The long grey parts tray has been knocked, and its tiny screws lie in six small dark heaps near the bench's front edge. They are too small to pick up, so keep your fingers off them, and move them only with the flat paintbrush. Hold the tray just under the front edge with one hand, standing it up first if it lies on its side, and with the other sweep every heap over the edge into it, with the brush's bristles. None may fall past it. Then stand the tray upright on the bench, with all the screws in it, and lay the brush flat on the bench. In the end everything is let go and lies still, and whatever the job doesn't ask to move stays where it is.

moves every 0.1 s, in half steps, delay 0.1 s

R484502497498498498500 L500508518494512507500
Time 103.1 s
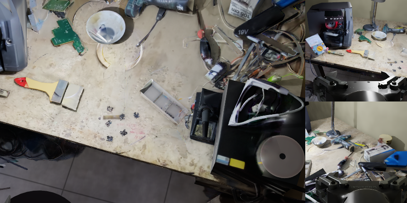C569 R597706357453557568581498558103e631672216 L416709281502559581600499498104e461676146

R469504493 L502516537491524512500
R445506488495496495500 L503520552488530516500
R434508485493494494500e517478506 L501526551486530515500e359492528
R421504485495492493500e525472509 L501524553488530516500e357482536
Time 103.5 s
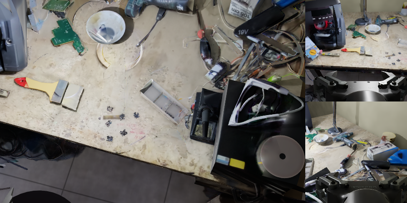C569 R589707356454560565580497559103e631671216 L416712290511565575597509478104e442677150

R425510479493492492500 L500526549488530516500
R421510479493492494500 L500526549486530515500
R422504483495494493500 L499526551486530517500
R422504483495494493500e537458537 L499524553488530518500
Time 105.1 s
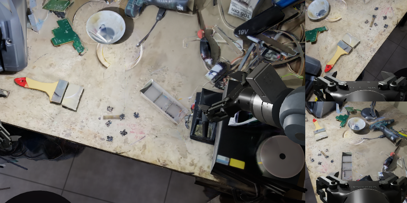C569 R532720342459579545569495572097e642647265 L418732332519594528532521408104e389664221

R450550493497496495482 L497528559488528518500
R457560491497496495472 L499532561486530515487e520484607
R464564494497498495480 L495534562486530515487e524474608
R470566496497498497472e468528532 L491536561486528517477
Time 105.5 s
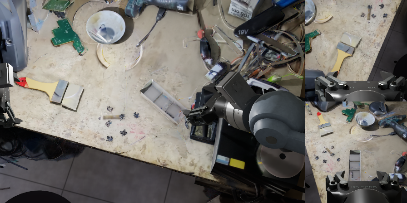C569 R522731340460581543567494574067e636653274 L419738344513598516508515401093e394664241

R472566496497498497481e470522532 L493540560488526518484
R486542499499500496488 L496528538492516510489
R486534499498500498483 L493526531492514508483e524476557
R484534499498498498485e482504525 L490528535492516510485e529470564
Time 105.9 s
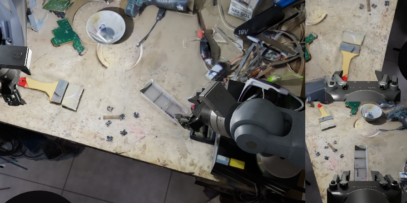C569 R518740339462583541567494574045e631658279 L418744353506600508492508401074e401661258

R484540497498498498489e481498531 L497526540494516511490
R491526502 L494518527494510507500
R494518501498500500491 L493516521495508505488
R494514501498500500491 L494514519497508505488
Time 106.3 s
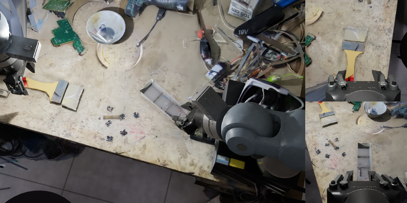C569 R515746339462583540566494575030e628658284 L419749359500600503481503402058e407657268

R494512501500500500494e491484525 L496512518497506505491e518480531
R496510499e492478529 L497510514497504503500e514478528
R502508502 L495506513499506504500
R501508504 L497508512497506503500
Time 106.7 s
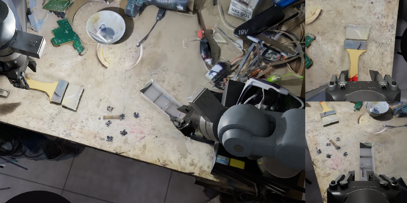C569 R514748338461583540566495575027e627656286 L419751362498600502478501403052e411655273

R500508502 L498508510
R496506501e491484523 L499504512500504502500
R498506500e490480526 L494506509
L501504506e508486512
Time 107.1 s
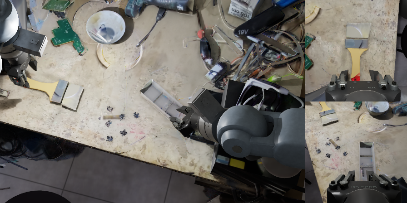C569 R514749338462583540566495575027e626655288 L419752364497600501475500403052e413654275

Le502486509
L496498501
L496498501
hold
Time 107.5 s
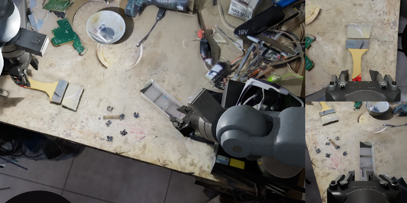C569 R514749338462583540566494575027e625655290 L419752364497600501474500403052e414654276

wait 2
R495522505 L500522502
R489540512500502500500 L502542502500500502500
R489550512 L505554497
R492542510500502500500 L505548497
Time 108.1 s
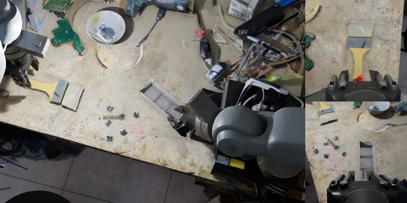C569 R512755340462583540566494575027e623657291 L419758365496600501474500403052e417655277

R494534509 L498538498
R497526505e484500515 L500528498
R497522505e486496517 L503524497
R496516509 L503520497
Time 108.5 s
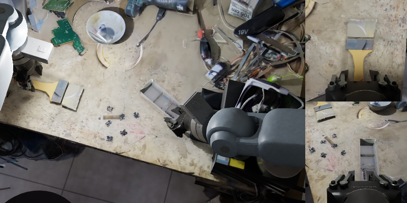C569 R511760342462583541567494574027e619659293 L419764365496600501475500403052e421657279

R494512507 L503518497
R495512503 L502516498
R495512503 L502516498
R495512503 L503516497
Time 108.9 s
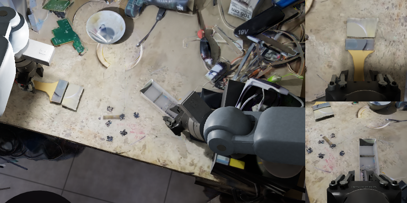C569 R509763343462583541567494574027e617659294 L419767365496600501475500403052e423658280

R497512503 L503516497
R498508500e494494511 L502510498
R500506498e496492509 L502506498
L502504498
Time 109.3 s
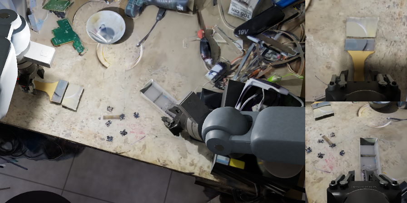C569 R509764344462583540567494574027e616659295 L418768365496600501475500403052e424659280

L504502499
L506502499
L506502499
L504502499
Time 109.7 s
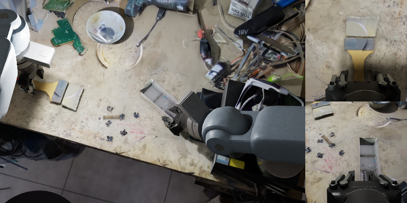C569 R509764344462583541567494574027e616659295 L419768365496600501475500403052e424659280

hold
hold
hold
R500500500502500500473 L500500500498502500460
R500500500502500500473 L500500500498502500460
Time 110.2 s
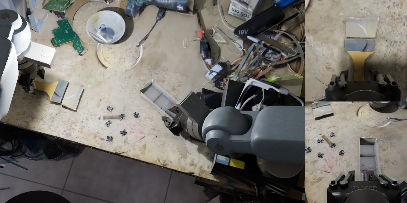C569 R509764344462583541567494574018e616659295 L419769364496600500474499404042e425659281

R500500498500500500483 L498498502500498500460
L496498499500498500475
L498498500500500500475
L502500500500500500475
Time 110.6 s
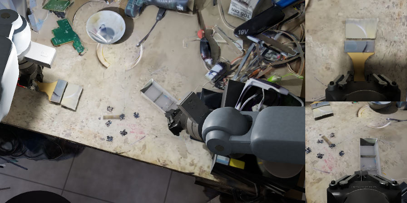C569 R509764344462583541567494574002e616659295 L419769365496600500474499403026e424658280

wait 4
R498484502 L502470500
R495468505 L502442500502502500490
R486456507 L518432510509514504490
R483456504 L542440513515526507490
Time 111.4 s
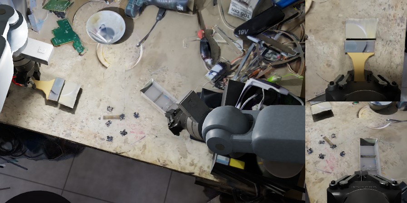C569 R508759344462583541567494574002e617658296 L419759365493600504470502405026e417656276

R478472487500494502499 L563458510519534508490
R475484476500490502499 L563468510521534509490
R466494458500486500499e488492516 L560474507520534511490
R457500444500484502499e482496518 L560476505518534510490
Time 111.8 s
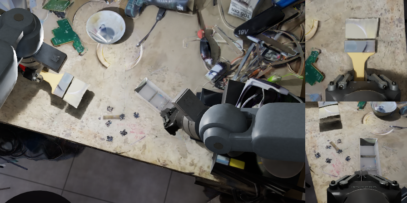C569 R504756339460583538563494578002e616657297 L429753367489598518451510413026e409655271

R450498438500482502499 L558476505518534510490
R454500441500482502499 L556476506520534511490
R469498465500488502499 L538484502511520505490
R472500461498488502499 L536486502511520505490
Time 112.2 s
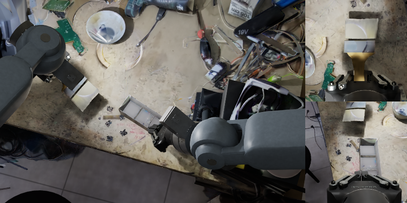C569 R496756328455583533554496584002e613658299 L439749368488594531434516426026e405654268

R464502451500486500499 L539480509516526510490
R468500460500488502499 L534486501511520506490
R468502458500488502499e477496520 L538486502511520505490
R466502452500486500499e471496522 L537484508517526508490
